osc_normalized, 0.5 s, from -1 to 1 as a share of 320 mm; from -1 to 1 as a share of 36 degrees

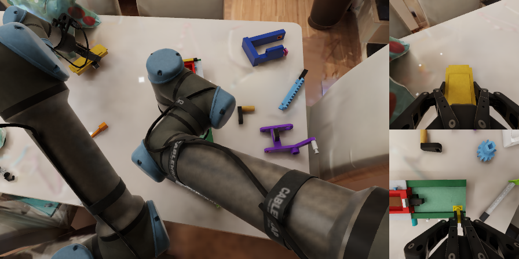R 403 159 92, 0 0 -100, -97 -26 0, 11. L 743 605 48, 40 -30 -86, -54 -84 4, 71. Camera 84 12 758, 45 15 -88, 16 -98 -8

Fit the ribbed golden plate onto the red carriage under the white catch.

[0.000, 0.000, -0.017, 0.000, 0.000, 0.000, 1.00, 0.000, 0.000, 0.000, 0.000, 0.000, 0.000, 0.28]
